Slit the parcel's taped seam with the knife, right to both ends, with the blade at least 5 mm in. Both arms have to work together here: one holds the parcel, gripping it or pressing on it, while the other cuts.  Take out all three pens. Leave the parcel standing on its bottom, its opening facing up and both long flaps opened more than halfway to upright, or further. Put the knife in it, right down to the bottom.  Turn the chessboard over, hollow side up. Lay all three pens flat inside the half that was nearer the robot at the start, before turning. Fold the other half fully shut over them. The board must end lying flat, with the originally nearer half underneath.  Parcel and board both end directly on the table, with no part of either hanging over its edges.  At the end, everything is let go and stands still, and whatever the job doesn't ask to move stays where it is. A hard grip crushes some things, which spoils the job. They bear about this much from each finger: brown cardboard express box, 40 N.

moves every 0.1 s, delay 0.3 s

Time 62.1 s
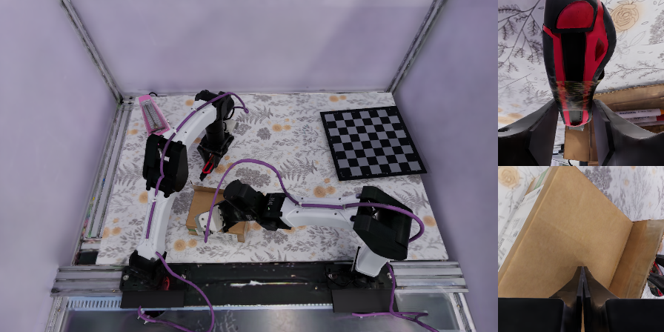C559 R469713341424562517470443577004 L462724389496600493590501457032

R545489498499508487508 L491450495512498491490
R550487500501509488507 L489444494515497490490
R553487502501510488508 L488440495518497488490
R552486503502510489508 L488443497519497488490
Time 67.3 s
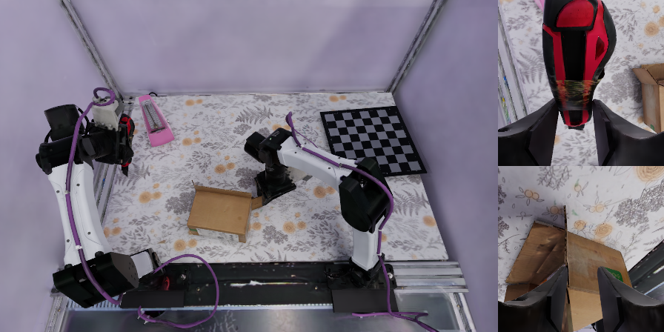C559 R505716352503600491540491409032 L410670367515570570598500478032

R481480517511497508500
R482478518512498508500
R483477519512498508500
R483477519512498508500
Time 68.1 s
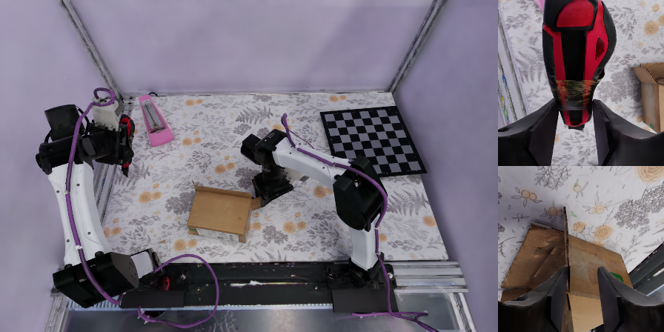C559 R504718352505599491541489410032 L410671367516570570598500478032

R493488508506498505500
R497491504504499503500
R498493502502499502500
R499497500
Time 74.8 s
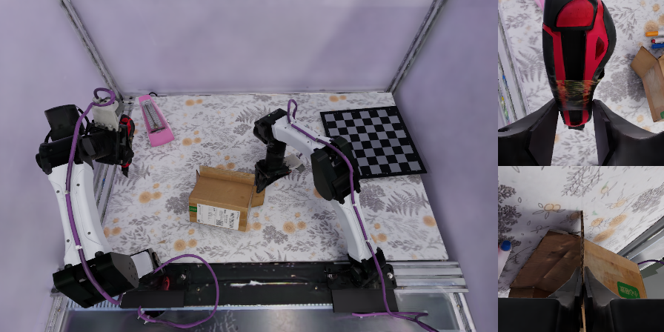C559 R502724362489589455544463418003 L410671367515570570598500479032

R499475511530497494498
R496477519532497496498
R490477524532496499498
R483476527533494501498
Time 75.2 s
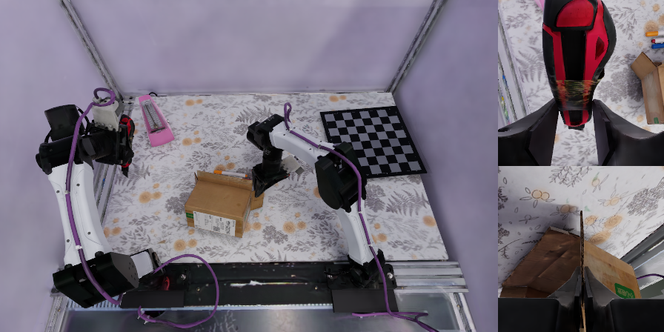C559 R501721358496595468546473415003 L410671367515570570598500479032

R477471528532491504498
R473466529532488506498
R468461530530486508498
R465456531530484509498
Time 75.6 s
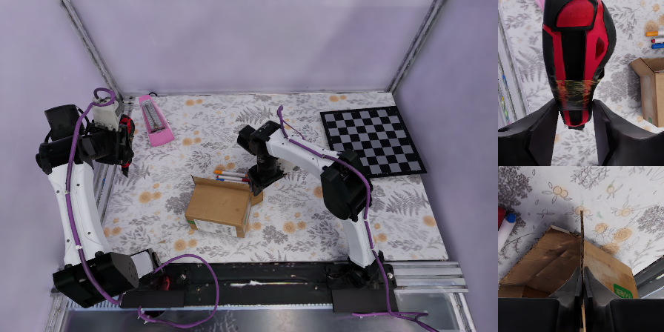C559 R499720359504600492552491415003 L410671367515570570598500479032

R459452532530482511498
R454448535531480513498
R450446535530479515498
R449446536529479516498
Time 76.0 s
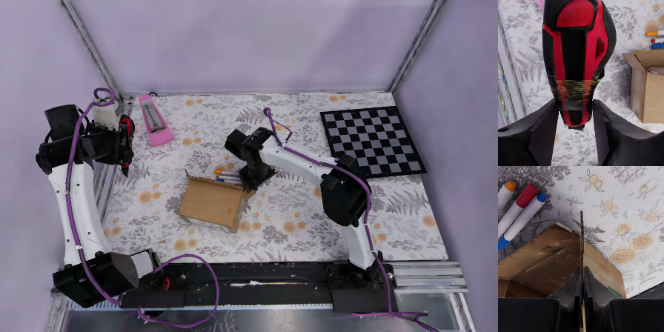C559 R493718361504599512563507423003 L410671367515570570598500479032

R447447536528479516498
R446449535528479516498
R444451534528478517498
R443455534527478518498
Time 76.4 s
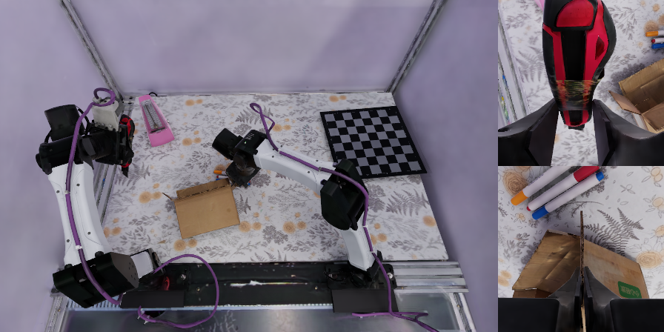C559 R482712365492595530576525440003 L410671367515570570598500479032

R443457534526478519498
R442457534525478520498
R440455532524477522498
R438453529524476523498
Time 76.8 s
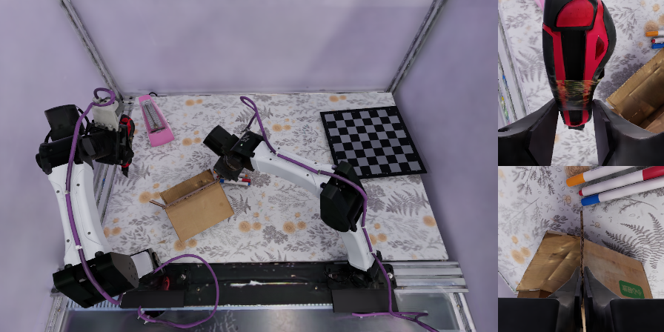C559 R471707369476588542583541462003 L410671367515570570598500479032

R449454524520482521498
R450452524520482522498
R449451524520481523498
R444451526521479526498
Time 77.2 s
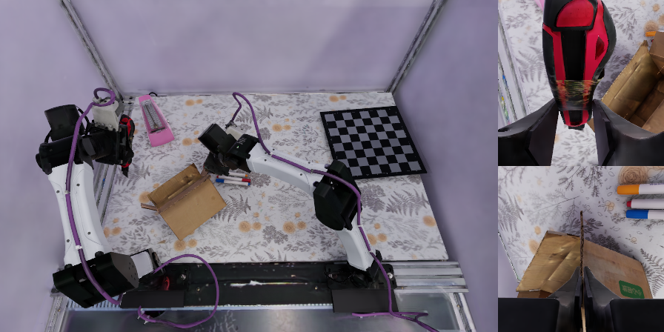C559 R460706374460579547583553484003 L410671367515570570598500479032

R442450526522478528498
R442449526522478529498
R445450527522478530498
R448452527521479532498
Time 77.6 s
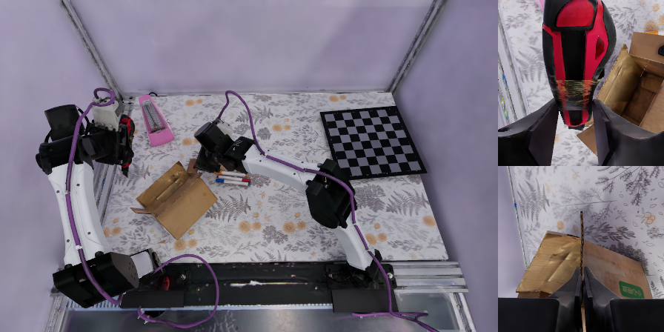C559 R448704376442567545577564504002 L410671367515570570598500479032

R452454526521479532498
R455457524521480533498
R457460522521480533498
R462465519521482533499
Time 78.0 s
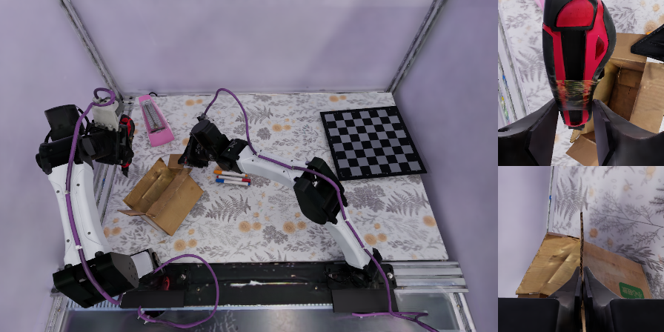C559 R437703380425553540563574521002 L410671367515570570598500479032

R467469517520483533498
R475476514518486530498
R481482512515489526498
R488486509512491521498
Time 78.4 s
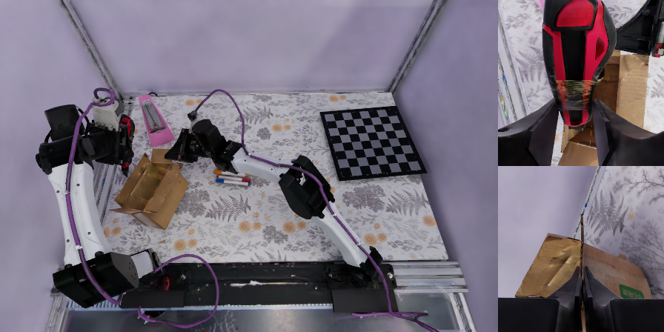C559 R425704385410529531540584536003 L410671367515570570598500479032

R492488508511493516498
R496490507509496511498
R499492507507498507498
R501494507506499504498
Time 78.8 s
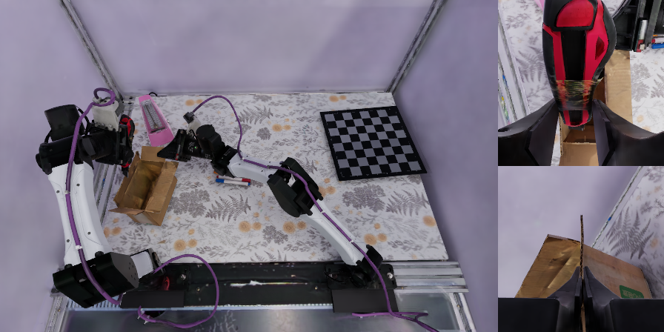C559 R419705387403508524519587545002 L410671367515570570598500479032

R502497507505499503498
R502499508505499502498
R502502508504500501498
R502502508504500501498
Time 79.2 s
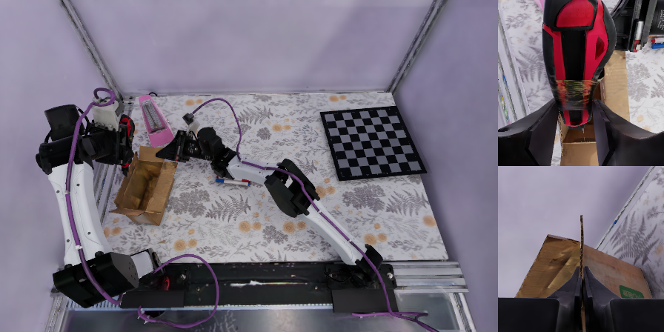C559 R418706387403503523514587547003 L410671367515570570598500479032

R502503508504500500498
R502502508504500500498
R502502508504500500498
R502502508504500500498
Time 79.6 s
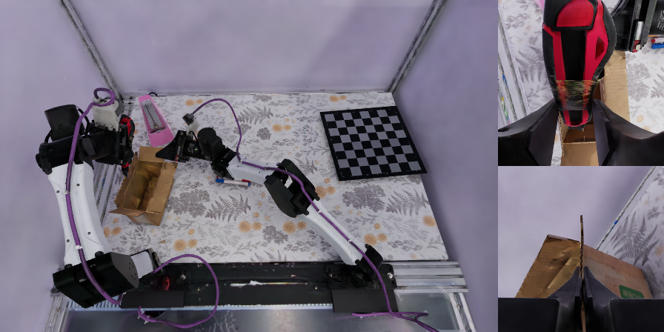C559 R418706387403503522513587547003 L410671367515570570598500479032

R502502508504500500498
R502502507503500500498
R503502507
R503502506
R502502504
R502502503
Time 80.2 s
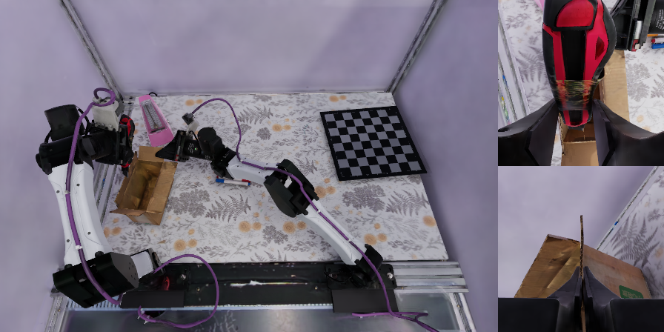C559 R418706388402501522512587549003 L410671367515570570598500479032

R501502502
R501502502
R501502502
R501502501
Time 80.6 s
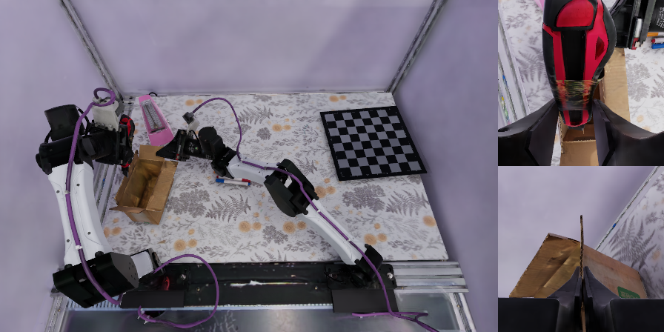C559 R418706388402501522512586550003 L410671367515570570598500479032

R501502500
R501502500
hold
hold
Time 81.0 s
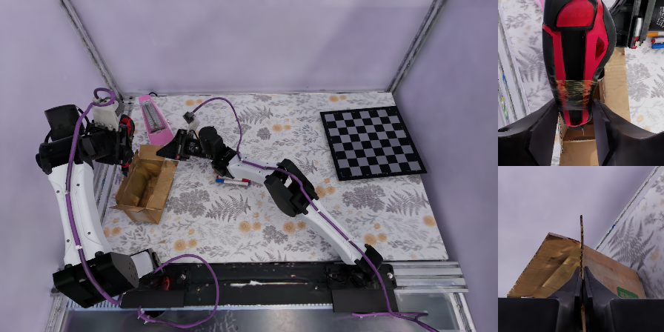C559 R418706389402501522512586550003 L410671367515570570598500479032

hold
R500502500
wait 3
L498515503503497501490
L497529506506493502490
L496532506506492502490
L494529506506496502490
L490524509506500502490
L490524507504502501490
L479518506502501500490
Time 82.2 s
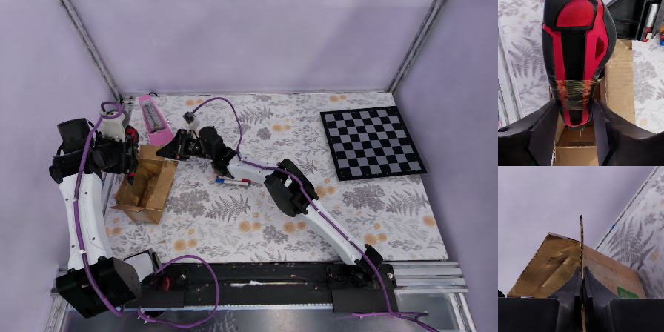C559 R418706389402501522512586550003 L410682366512570570599500483032

L469508508501501500490
L466504509501500499490
L477501508
L492493508503504501490
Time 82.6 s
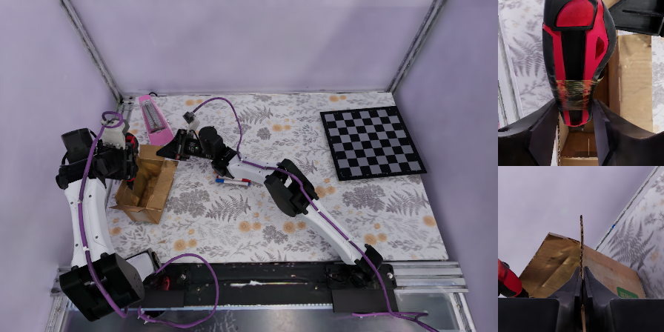C559 R418706389402501522512586550003 L406689366510571570599500486032

L514489506505503502490
L529490504506500502490
L530491503506499502490
L527506498506499501490
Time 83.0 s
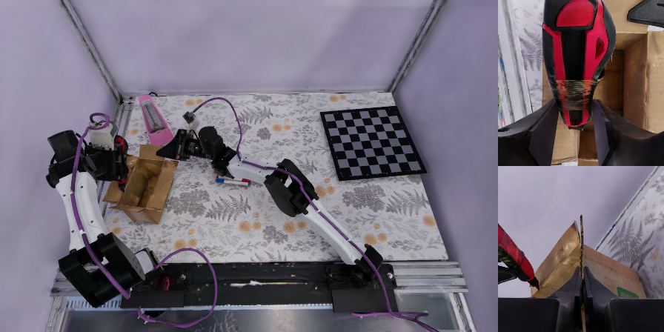C559 R418706389402501522512586550003 L399693366510572568599498488032

L517519497505499501490
L509537496503500501490
L505541497503501501490
L499528501504500502490
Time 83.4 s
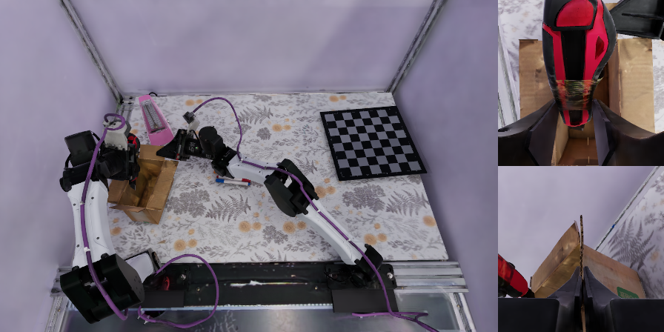C559 R418706389402501522512586550003 L408692366510569572599501485032

L496525503505500502490
L495523505506500503490
L496519504505500502490
L498519501503500501490
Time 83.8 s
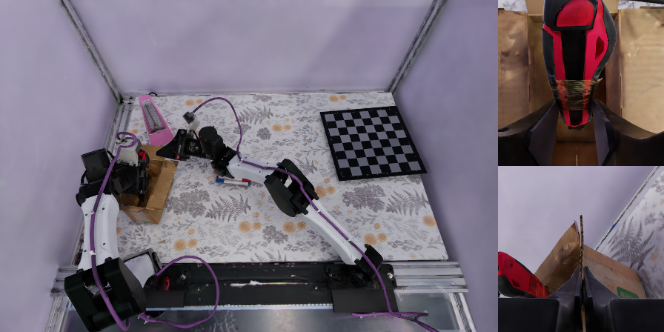C559 R418706389402501522512586550003 L411706363511571570599499485032

L498515501502501501490
L499517500
L500517498499501500490
L500511500
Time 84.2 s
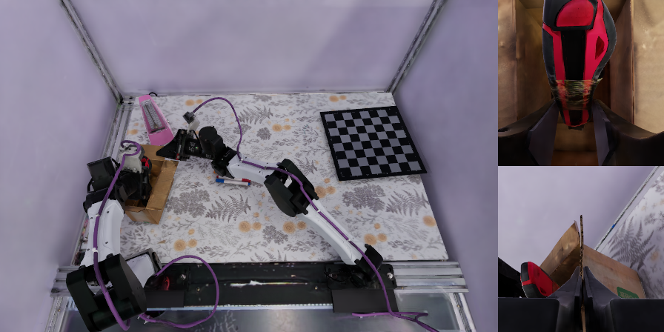C559 R418706389402501522512586550003 L411714362511570571599500485032

L499506502
L499503502
L500503501
L500503500
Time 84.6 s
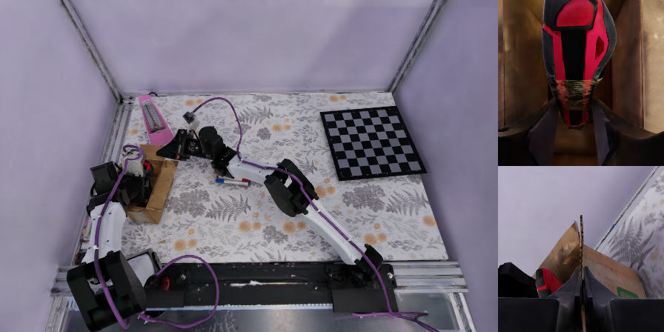C559 R418706389402501522512586550003 L411718361511571570599499486032

L500504500500501500514
L500503500500501500505
L500502500
L500502499
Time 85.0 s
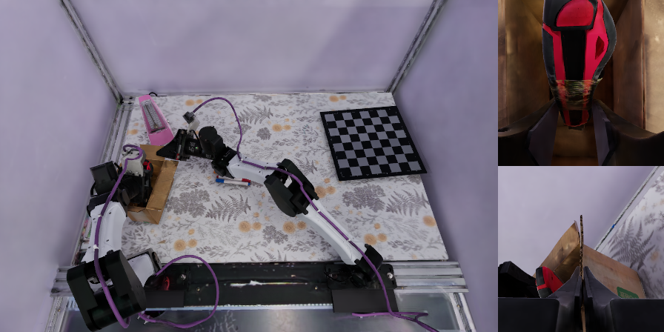C559 R418706389402501522512586550003 L411718362510570571599500485033

L501502499
L501502498
L501501498
L501498497498500499500
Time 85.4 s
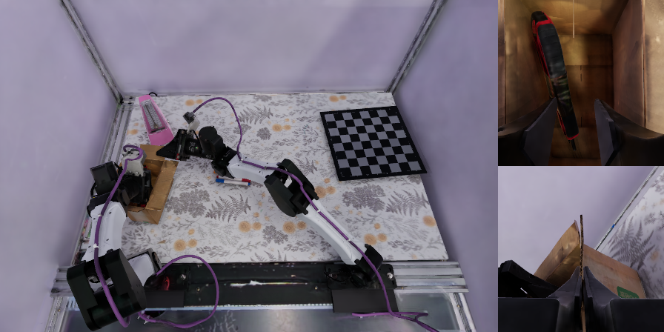C559 R418706389402501522512586550003 L410718362511570571599500485037

L502494495497500499500
L502488497498500499500
L501481500500500500500
L499479503
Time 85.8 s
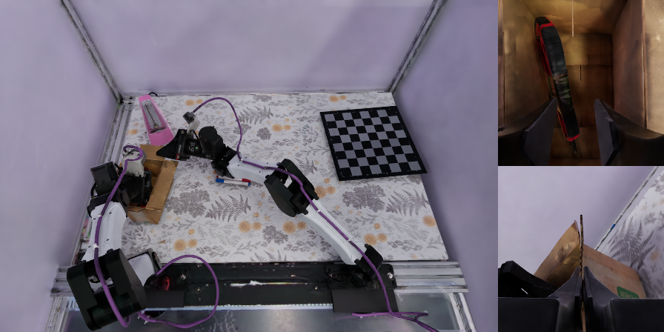C559 R418706389402501522512586550003 L411719362511570571599500485037

L499481504
L500485502502500500514
L500487502502500500514
L500486502502500500510
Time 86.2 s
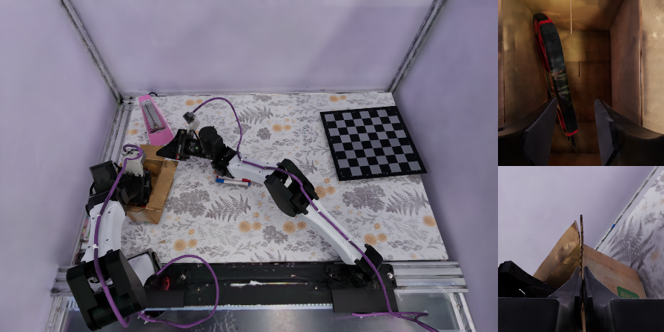C559 R418706389402501522512586550003 L411718361511571569599499485037

L500486502502500500509
L500486502502500500509
L500488502502500500509
L500491502503500501509
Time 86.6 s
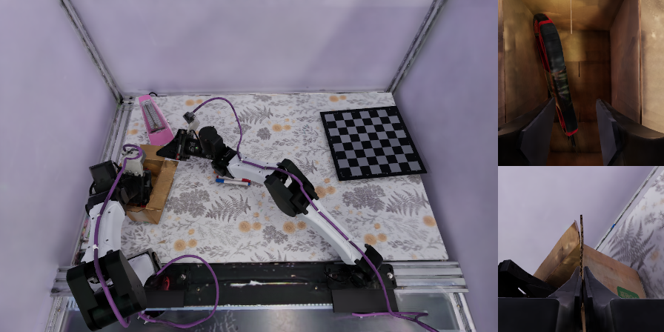C559 R418706389402501522512586549003 L411717361512571569599499485040

L500494503502500501509
L500497502502500501509
L499498503501500501509
L499499502501500501509
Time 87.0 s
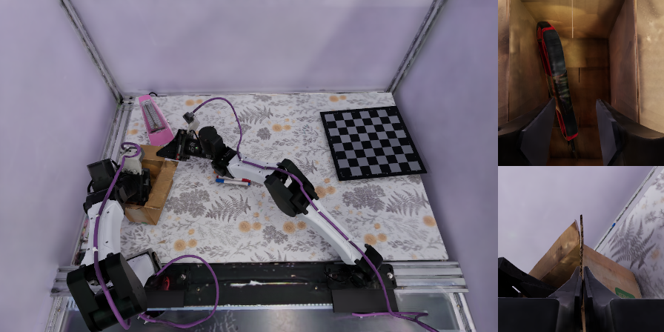C559 R418706389402501522512586549003 L411715361511571570599499485040

L499499502501500501509
L499499502501500501509
L499499502501500501509
L499499502501500501509
L498499502501500501509
L498499502501500501509
L498499502501500501509
L499499502501500501509
L499499502501500501509
L499499502501500501509
L498499502501500501509
L499499502501500501509
L499499502501500501509
L499499502501500501509
L499500501501500501509
L499500501500500501509
R500500500500500500514 L499500501500500501509
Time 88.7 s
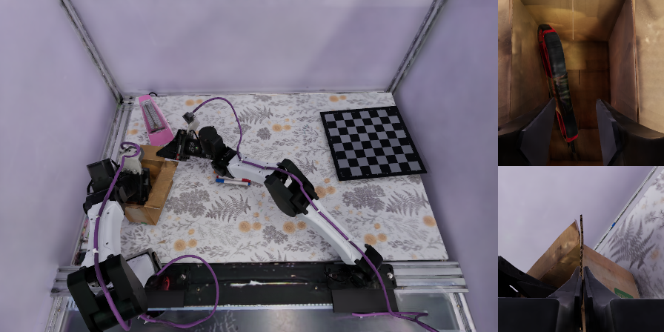C559 R418706389402501521512586550003 L411714361511570570599499485040

R500500500500500500512 L499501500500500500509
R500499500500500501511 L499501500500500500509
R499491496501497503500 L501502498499499499509
R499491495501497503500 L501503498498499498509
R499491495501497503500 L501503497498499498509
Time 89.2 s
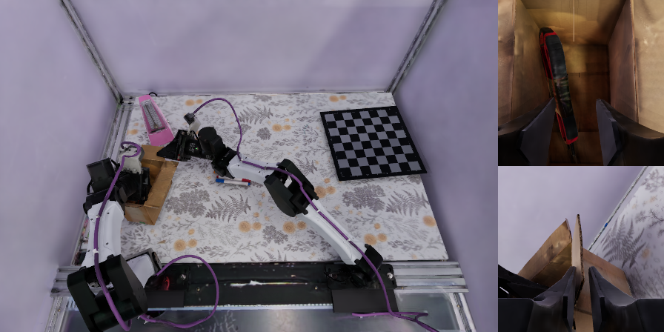C559 R418709390403504524516586549015 L410714362510569571599501485040

R499491495501497503513 L501503497498499498509
R499491495501497503513 L501503498498499498509
R499490495501497503510 L502503498498499498509
R498486495501497504500 L502503498498499498509
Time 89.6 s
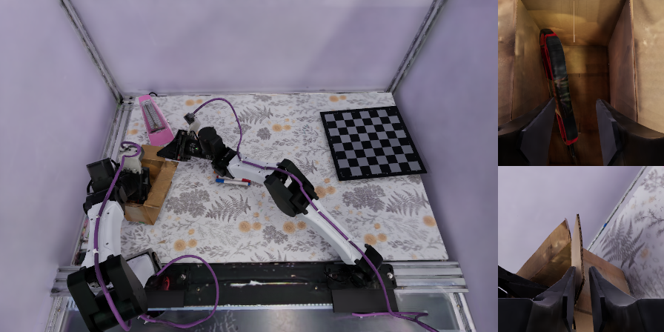C559 R418709390403505524516586549017 L410714362510569571599501484040

R498486495501497504500 L501503498498499498509
R499486495501498504500 L501503497498499498509
R499486497501499504500 L501503497498500499509
R499486498502499504500 L502503498498500499509
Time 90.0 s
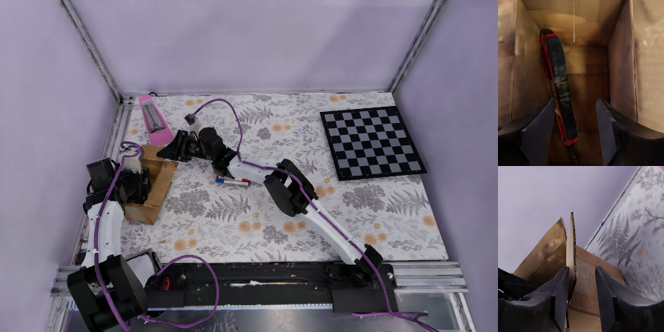C559 R419710390403505524517586549028 L410714362510569572599501485040

R512480494504499505500 L504490490496501498509
R525476490506498507500 L506478482493501497509
R525476491505499506500 L505478482494501497509
R529475496506500504500 L503469485497500498509
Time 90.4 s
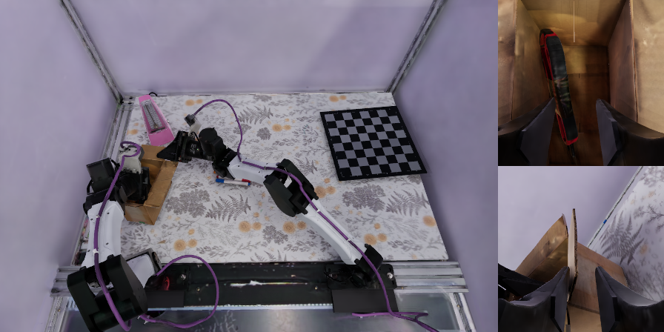C559 R419711389403504522514586549028 L410713362510570571599500485040

R532475501506502504500 L499464488500500500509
R539478501506503502500 L497455492503500501509
R545481508508508499500 L499449490503502502509
R547480512512511497500 L504451484500504501509
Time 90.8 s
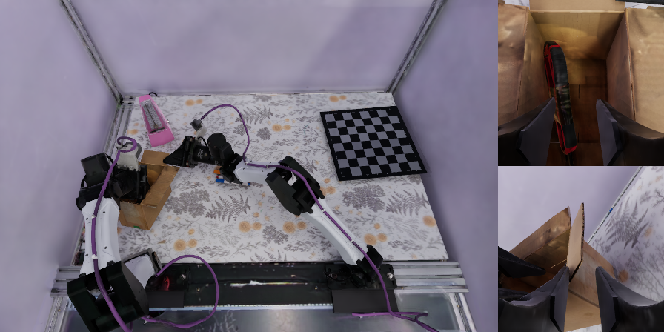C559 R425711384402501519511586549029 L411707358513573567599497485040

R544475510515512496500 L510458477495506499509
R539471511518513495500 L518465484495511500510
R536471515519515494500 L526470494495516501510
R531475517518515494500 L527479501496518502510
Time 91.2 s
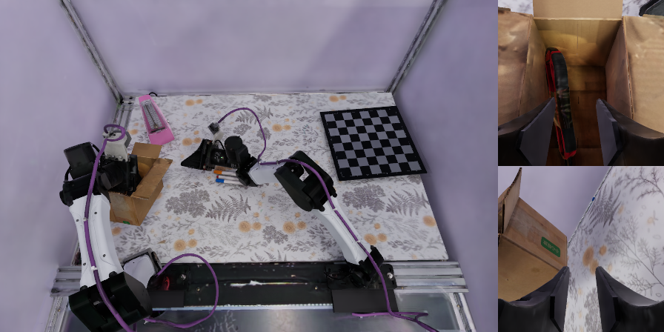C559 R440716385403508524519586547029 L409690358509571570599500487041

R535480520519517493506 L534489509496522503513
R539483521520519491506 L537497513498523504513
R532483519517516492505 L530501510499519504513
R533480521518516492500 L530506511499519505517
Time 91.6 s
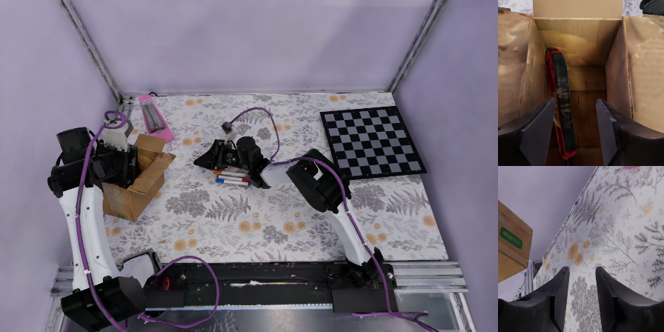C559 R452714386407512535531577555030 L416678358517573566596501474041

R535478522518516491500 L529507513500519506517
R533482518516515491500 L527506513501518506517
R536483519516515489500 L531509516502520505522
R537484519516516488500 L531509517503520505522
